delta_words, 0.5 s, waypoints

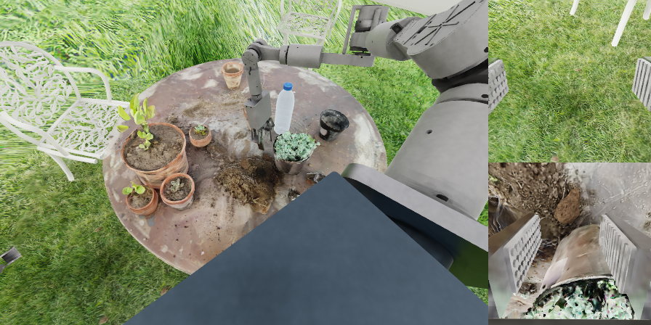R 90 684 572, 21 97 -15, 56 1 83, 42. L -720 736 160, -45 68 58, 80 1 61, 81. Base. Head -36 54. Camera 777, 1 82 57, 100 -1 0

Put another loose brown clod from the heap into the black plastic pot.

R right 12 down 63 near 8 tipnear 10 cw 7 tipleft 4 open 2 L right 0 tipaway 0 B500500500 E501499
